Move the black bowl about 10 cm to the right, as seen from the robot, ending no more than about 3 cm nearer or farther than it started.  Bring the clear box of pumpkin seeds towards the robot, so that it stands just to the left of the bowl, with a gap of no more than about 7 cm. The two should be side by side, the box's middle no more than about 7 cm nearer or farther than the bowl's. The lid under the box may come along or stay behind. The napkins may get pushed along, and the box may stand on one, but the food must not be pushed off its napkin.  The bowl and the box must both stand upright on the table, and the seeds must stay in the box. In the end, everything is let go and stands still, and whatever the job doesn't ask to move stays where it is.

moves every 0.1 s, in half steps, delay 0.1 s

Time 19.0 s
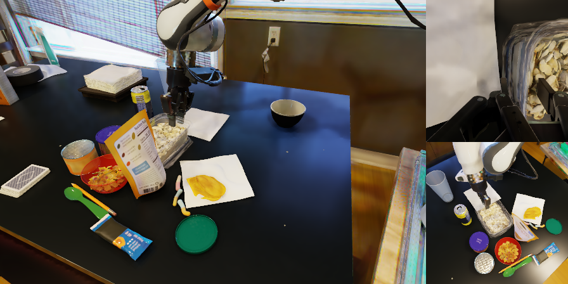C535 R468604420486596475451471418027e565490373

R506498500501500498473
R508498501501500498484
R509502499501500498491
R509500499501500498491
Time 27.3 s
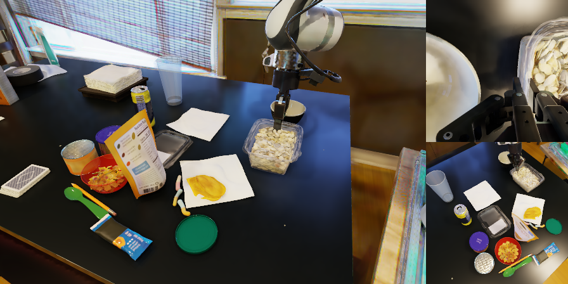C535 R547605410489596474464472411009e598455361

R505500498
R503498497
R503498497
hold
hold
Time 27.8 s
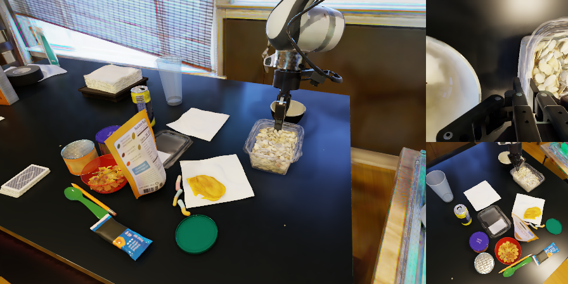C535 R547605409489596474464472411009e598455360

hold
hold
hold
R497498501500500500521
R497498501500500500521
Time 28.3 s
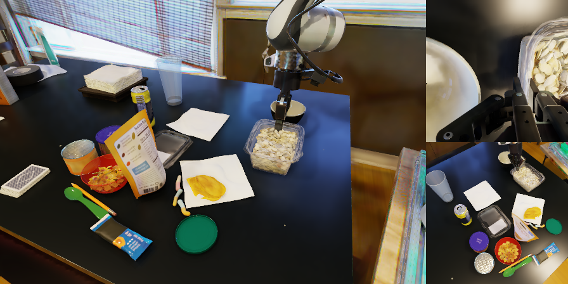C535 R547605409490596474464472411014e598455360

R499496502500500500521
R499494502500500500511
R503466510
R506440517
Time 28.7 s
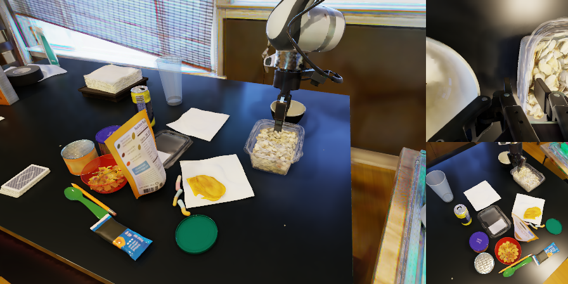C535 R547603410489596475464473411031e599454358

R507398520498500499527
R511366517496500499527
R508360512496500499540
R508368507497500497540
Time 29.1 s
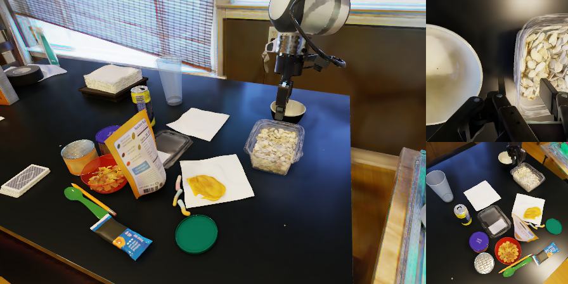C535 R547590412488596475465473410052e602450352

R508412501497502497536
R509452499495502496526
R509484499494504493517
R507500498494504493507
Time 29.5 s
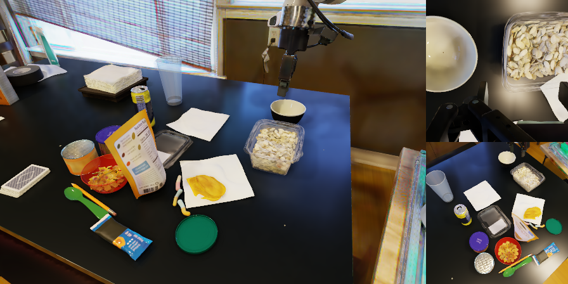C535 R547578413487596476467473410088e605447345

R507504498494504493500
R506502500494504493500
R506502502495504496500
R500502504
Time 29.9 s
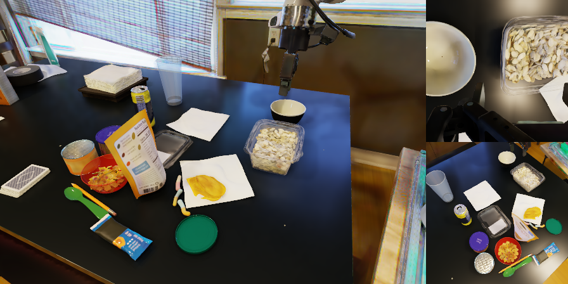C535 R549579412489596475465472411088e605447345

R497500507
R495500507
R494500504
R496500500
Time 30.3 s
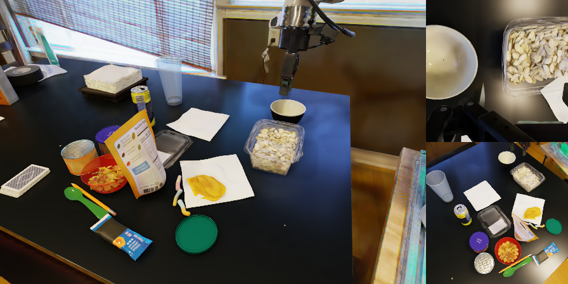C535 R549579413489596474464472411088e605447346

hold
hold
hold
hold
